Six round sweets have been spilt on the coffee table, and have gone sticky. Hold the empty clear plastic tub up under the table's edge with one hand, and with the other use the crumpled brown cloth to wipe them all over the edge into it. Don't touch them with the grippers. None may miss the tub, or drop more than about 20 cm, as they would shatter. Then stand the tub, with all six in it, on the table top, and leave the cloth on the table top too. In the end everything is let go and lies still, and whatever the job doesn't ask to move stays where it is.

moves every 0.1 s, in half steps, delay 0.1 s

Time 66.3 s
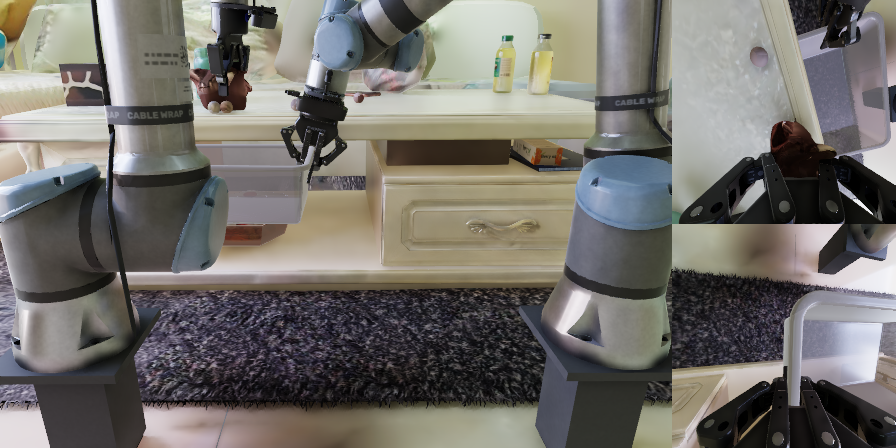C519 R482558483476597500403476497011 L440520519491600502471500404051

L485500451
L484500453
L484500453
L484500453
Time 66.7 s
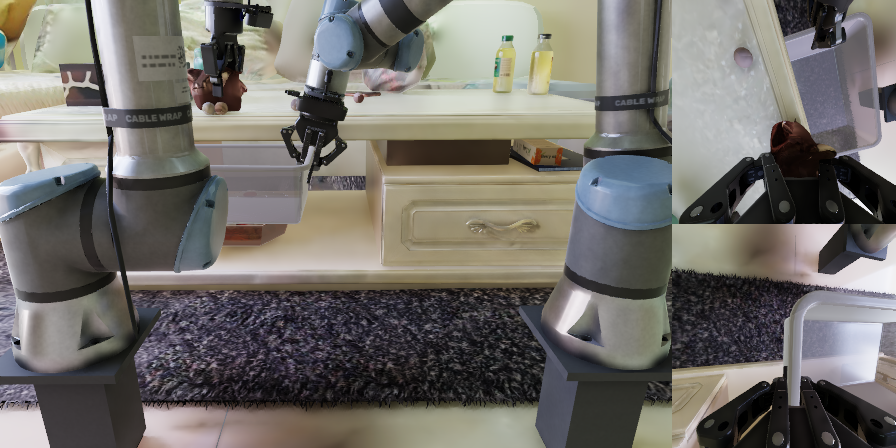C519 R482558483476597500403476497011 L439519513491600502471500404050

L484500453
L485500451
L485500451
L485500451
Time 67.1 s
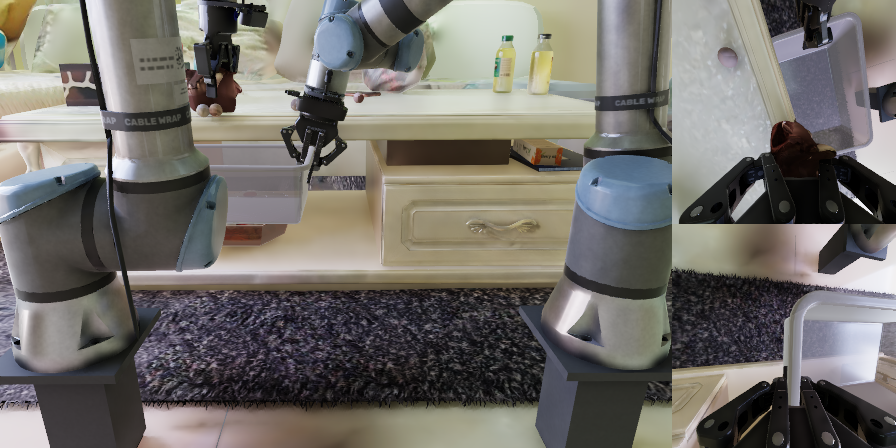C519 R482558483476597500403476497011 L437519508491600502471500404050

L487500463
L489478470
L493458477
L494436484
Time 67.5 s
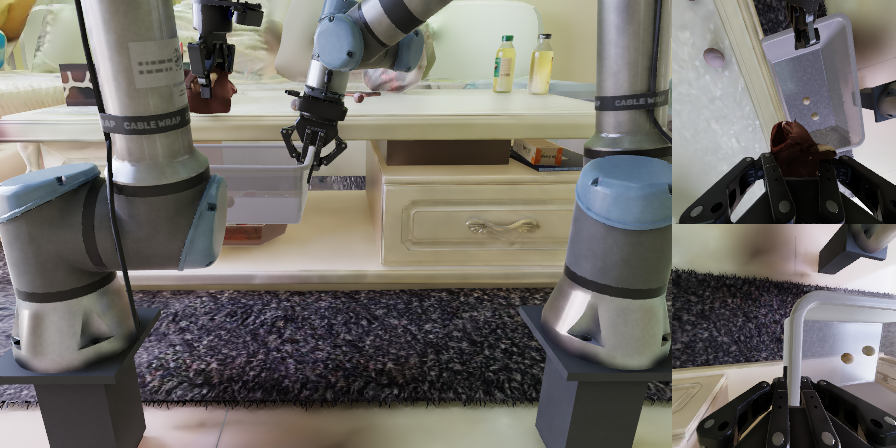C519 R482558483476597500403476497011 L435519503491600502471500404050

L496418490
L497432494
L497450497
L497470497
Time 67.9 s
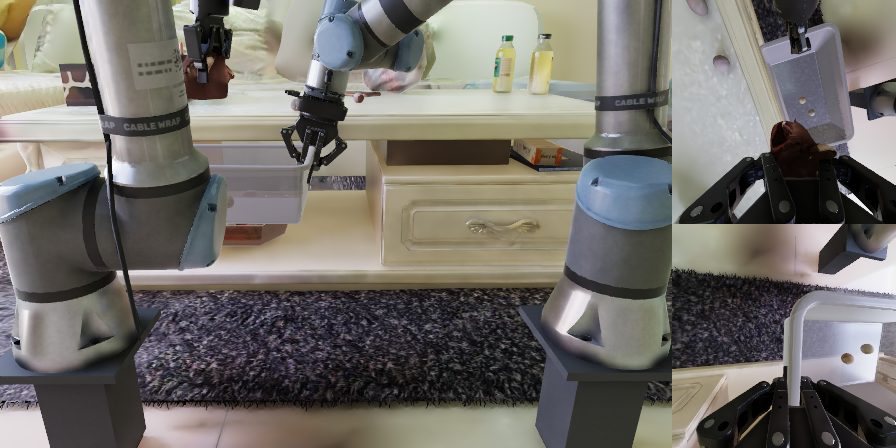C519 R482558483476597500403476497011 L435511502491600502471500404050

L499484499
L499492499
hold
hold
